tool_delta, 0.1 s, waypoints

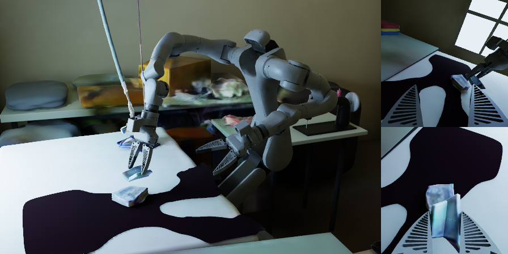R -216 707 1448, -24 93 -28, -76 0 65, 68. L 62 645 1384, -87 35 -36, -47 -31 83, 119. Base. Camera 820, 0 34 94, 100 0 0

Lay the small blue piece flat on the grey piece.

R520488508499498504499 L500500500 B500500501
